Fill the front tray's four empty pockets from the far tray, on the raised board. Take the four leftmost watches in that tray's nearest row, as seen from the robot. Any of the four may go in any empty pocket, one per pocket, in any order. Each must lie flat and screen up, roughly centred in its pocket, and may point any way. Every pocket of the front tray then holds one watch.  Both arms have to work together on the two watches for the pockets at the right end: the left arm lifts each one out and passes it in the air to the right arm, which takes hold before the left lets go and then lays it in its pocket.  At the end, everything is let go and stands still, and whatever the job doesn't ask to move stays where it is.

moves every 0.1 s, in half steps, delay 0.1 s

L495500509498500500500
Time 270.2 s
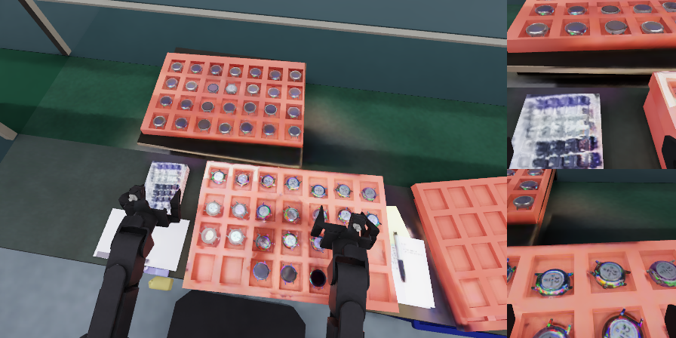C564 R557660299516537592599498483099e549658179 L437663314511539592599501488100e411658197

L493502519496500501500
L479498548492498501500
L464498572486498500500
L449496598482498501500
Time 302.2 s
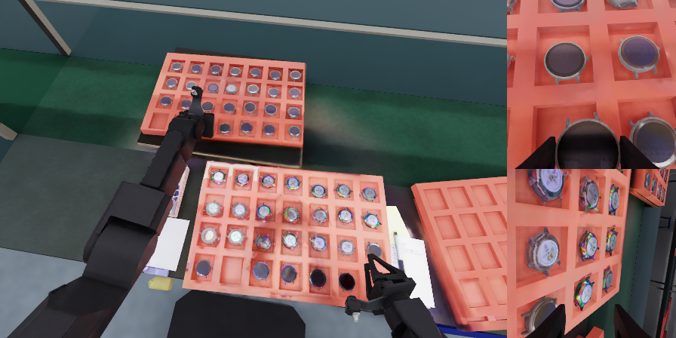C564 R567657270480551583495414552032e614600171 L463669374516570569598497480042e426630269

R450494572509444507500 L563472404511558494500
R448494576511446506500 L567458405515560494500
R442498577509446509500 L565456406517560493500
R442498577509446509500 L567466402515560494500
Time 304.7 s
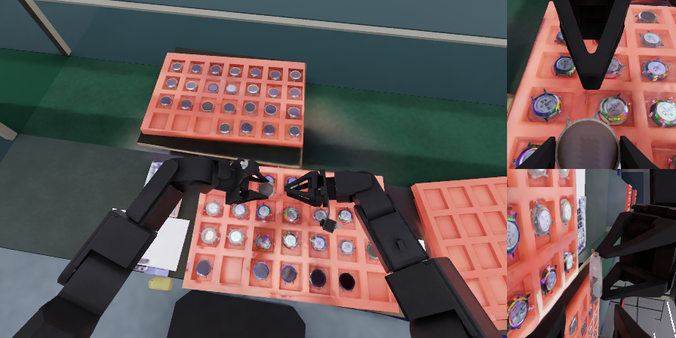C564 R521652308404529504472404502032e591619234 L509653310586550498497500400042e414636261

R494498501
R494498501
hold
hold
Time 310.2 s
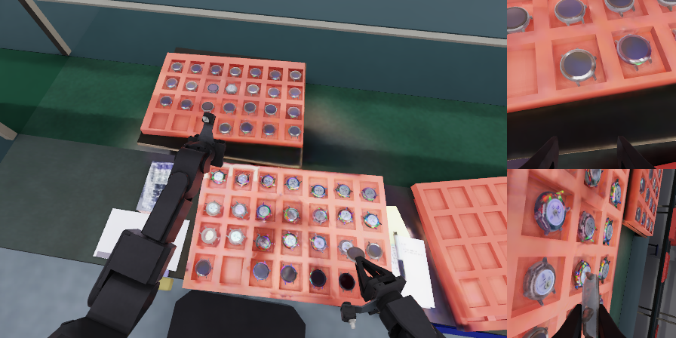C564 R564658266477550584493413550010e616595174 L472664354516568572598500479039e427645252

R571508419487552492500 L510550569492482503500
R562518441489542492500 L511554551490492503500
R549530463491530493500 L509548535492498503500
R533532491497518496500 L504536516494498501500
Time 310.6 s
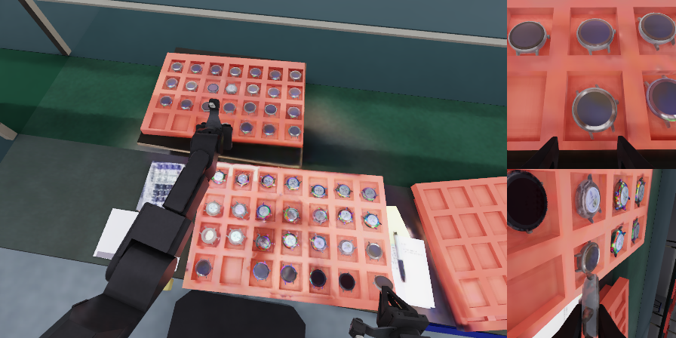C564 R577661252508557582507418556010e617589169 L474669367506568573600501491039e436637262

R519538505498508498500 L503528506494498499500
R518532510 L502514502e494488511
R518516514 L500508500e490490512
R515510506 L496500503
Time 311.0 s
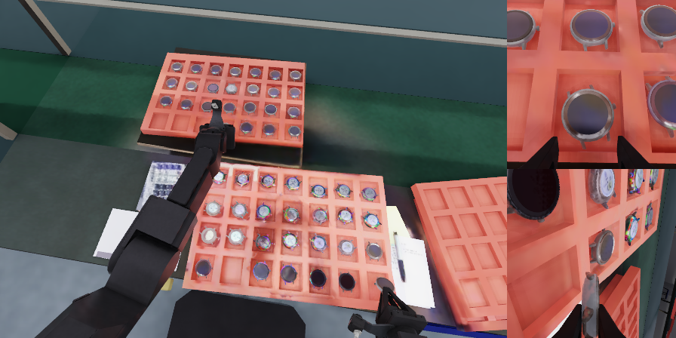C564 R579666253513557581510418557010e616593167 L476673368507570571600498492039e438634265

R512510502 L484502504
R510510501 L484504504
R510508501 L490502503
R510508501 L494504501
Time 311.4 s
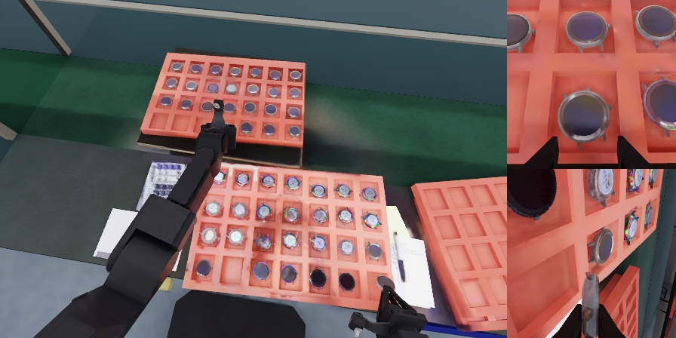C564 R579666253513557581510418556010e616594167 L476673368507570571600499491039e437633266

R510508501 L496502501
R508506501
R504504499
hold
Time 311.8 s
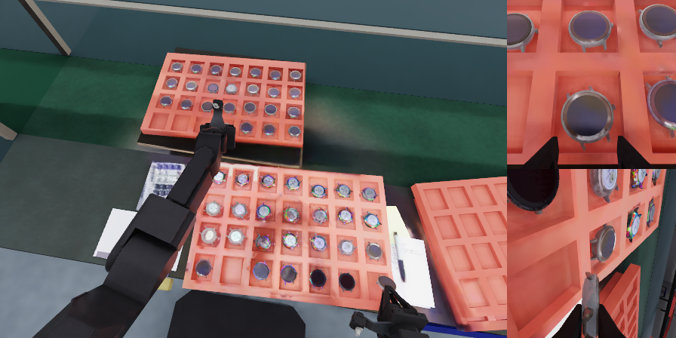C564 R581667253514557581509418557010e616594167 L475673369506570571600500491039e437633266

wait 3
R500502502 L503504504
R498506502 L503508508
R498512502 L505512507
R498518502 L507514505
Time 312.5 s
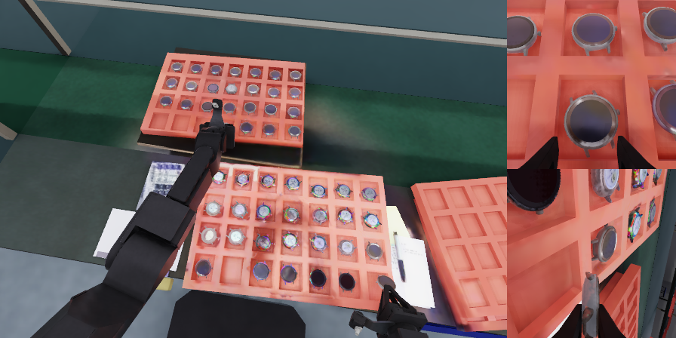C564 R580668254514557581509418557010e615595167 L474674370506570572600500492039e437632267

R500518502 L506520501
R502516502 L504522499
R502514502 L506518497496500499507
R502514502 L507510495496500499507
